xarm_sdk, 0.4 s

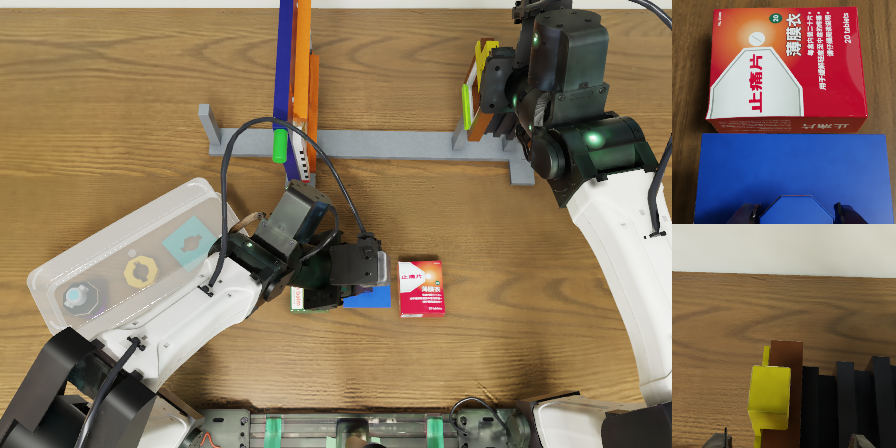R 446 -188 299, 82 1 -57, 2 -100 1, 34. L 212 -15 91, 1 -71 -71, -100 0 -1, 20. Camera 22 31 890, 33 -1 -94, 0 -100 1
right.set_servo_cartesian([446.0, -188.4, 298.6, 179.4, -55.4, 1.8])
right.set_gripper_position(302)
left.set_servo_cartesian([212.1, -15.0, 90.6, -179.0, -45.1, -90.5])
left.set_gripper_position(177)

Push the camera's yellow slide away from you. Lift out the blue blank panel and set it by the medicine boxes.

right.set_servo_cartesian([446.0, -188.5, 298.6, 179.3, -55.4, 1.9])
left.set_servo_cartesian([213.3, -15.5, 86.1, -179.2, -44.8, -90.4])
left.set_gripper_position(61)
